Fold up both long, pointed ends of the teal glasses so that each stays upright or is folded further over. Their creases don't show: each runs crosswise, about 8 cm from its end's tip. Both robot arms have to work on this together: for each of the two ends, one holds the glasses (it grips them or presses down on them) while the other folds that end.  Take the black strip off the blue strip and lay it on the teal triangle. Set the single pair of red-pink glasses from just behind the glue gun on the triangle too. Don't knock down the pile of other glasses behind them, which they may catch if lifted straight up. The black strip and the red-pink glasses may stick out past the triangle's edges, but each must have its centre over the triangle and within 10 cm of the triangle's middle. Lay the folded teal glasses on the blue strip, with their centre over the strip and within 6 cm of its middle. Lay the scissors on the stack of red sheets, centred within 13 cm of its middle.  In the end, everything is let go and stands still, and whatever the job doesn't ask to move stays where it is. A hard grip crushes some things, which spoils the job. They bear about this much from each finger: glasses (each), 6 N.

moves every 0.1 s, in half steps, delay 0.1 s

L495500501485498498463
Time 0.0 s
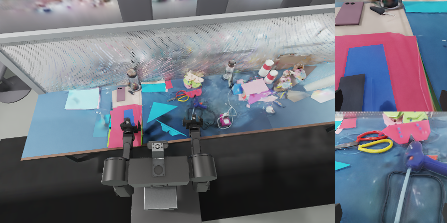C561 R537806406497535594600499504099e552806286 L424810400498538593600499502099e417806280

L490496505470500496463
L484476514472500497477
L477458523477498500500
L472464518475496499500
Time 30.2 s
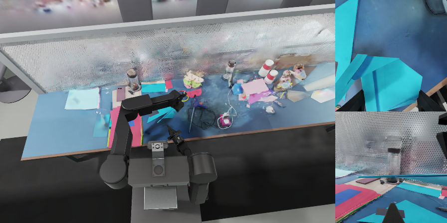C561 R486789380445471578582499557000e545805273 L507787410500600500573500432053e439716377

R452518532e490510543
R441516543
R447490545
R449480537
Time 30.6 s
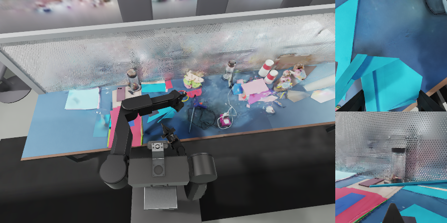C561 R480791387445474579582499557000e541806279 L507787410500600500573500432053e439716377

R467458520e495504539
R487442511e515502533
R504434505504496500500
R523434516
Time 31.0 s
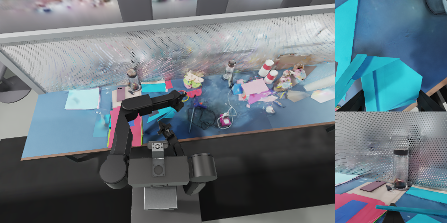C561 R474784391444476580582501557000e539807287 L507787410500600500573500432053e439716377

R535448531
R549462539e539496543
R552480541e548494541
R545492534
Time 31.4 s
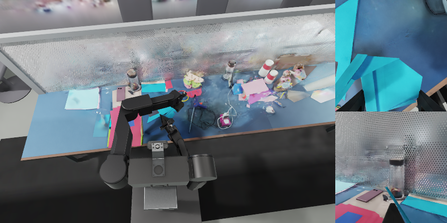C561 R480776397444474579581501558000e543807293 L507787410500600500573500432053e439716377

R531500526
R524506522
R513510513
R509508508
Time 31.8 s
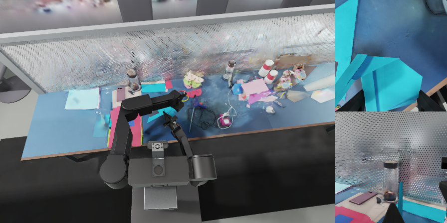C561 R484774400444473578581500558000e548806297 L507787410500600500573500432053e439716377

R500510493
R492510479
R507518458
R527528437
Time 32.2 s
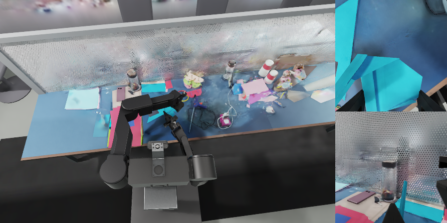C561 R485774400445473579582499557000e549806296 L507787410500600500573500432053e439716377

R537532436
R529522459
R528512470
R526510469
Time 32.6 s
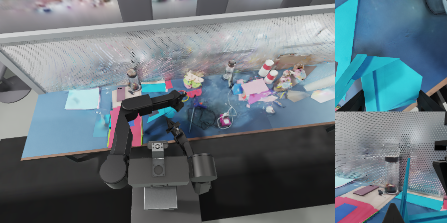C561 R489778391444473578581500558000e553805286 L507787410500600500573500432053e439716377

R531520465
R527520472
R521512478
R519510481
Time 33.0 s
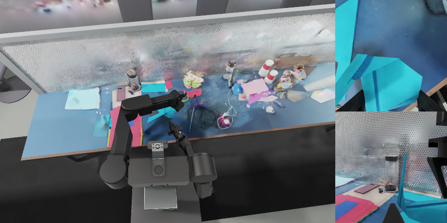C561 R493780386444473578581500558000e556804281 L507787410500600500573500432053e439716377

R517510480
R519512481
R516510482
R518512483
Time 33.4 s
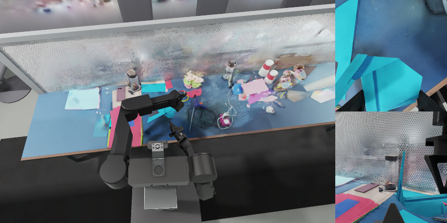C561 R495781384444473578581500558000e558803278 L507787410500600500573500432053e439716377

R513508487
R511508490
R507504493
R507506493
